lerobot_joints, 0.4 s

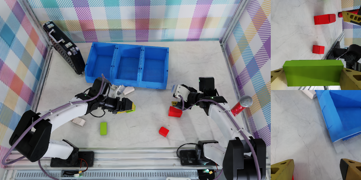R joints 2 63 35 -24 -36 -61, 269 -197 121, 46 60 -66, 89 -35 30, 60. L joints -32 79 41 -12 46 -37, 207 32 124, -2 -84 -54, -20 -52 83, 62. Camera -165 -12 950, 50 1 -87, -1 -100 -2
{"right_j1.pos": 2.3, "right_j2.pos": 63.5, "right_j3.pos": 34.8, "right_j4.pos": -24.3, "right_j5.pos": -35.6, "right_j6.pos": -61.3, "right_grip.pos": 63, "left_j1.pos": -32.0, "left_j2.pos": 79.5, "left_j3.pos": 40.6, "left_j4.pos": -11.7, "left_j5.pos": 46.3, "left_j6.pos": -37.1, "left_grip.pos": 65}

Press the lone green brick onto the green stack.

{"right_j1.pos": 7.2, "right_j2.pos": 65.2, "right_j3.pos": 26.5, "right_j4.pos": 6.9, "right_j5.pos": -54.3, "right_j6.pos": -43.9, "right_grip.pos": 63, "left_j1.pos": -27.1, "left_j2.pos": 87.1, "left_j3.pos": 32.2, "left_j4.pos": 39.5, "left_j5.pos": 62.4, "left_j6.pos": -63.9, "left_grip.pos": 23}
